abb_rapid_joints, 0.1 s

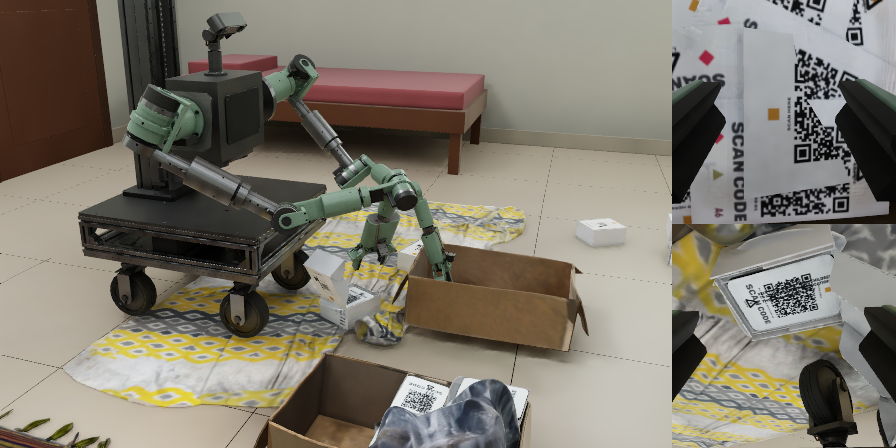R joints 155 -99 -98 -41 39 108 77, 428 0 221, -31 29 -90, -67 -75 -1, 73. L joints 41 93 -46 -53 -20 70 -55, 634 194 93, 37 -4 -93, 3 -100 5, 54. Camera 949 -1670 987, -33 88 -34, 94 35 0
T_ROB_R: MoveAbsJ [155.2,-98.8,-98.3,-40.7,39.0,107.7,77.5], vmax, fine, tool0;
T_ROB_R: g_MoveTo 73.1;
T_ROB_L: MoveAbsJ [41.4,93.3,-46.4,-53.0,-20.4,69.7,-55.1], vmax, fine, tool0;
T_ROB_L: g_MoveTo 54.3;

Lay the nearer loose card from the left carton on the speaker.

T_ROB_R: g_MoveTo 75.4;
T_ROB_L: MoveAbsJ [38.8,97.3,-43.0,-44.1,-18.2,68.7,-56.3], vmax, fine, tool0;
T_ROB_L: g_MoveTo 67.7;
